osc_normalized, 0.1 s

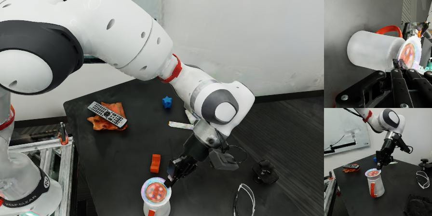R 423 -80 138, -66 -33 -67, -63 -23 74, 5. Camera 342 -359 784, 14 66 -74, 98 -20 0

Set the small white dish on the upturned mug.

[0.000, 0.000, 0.000, 0.000, 0.000, 0.000, 1.00]
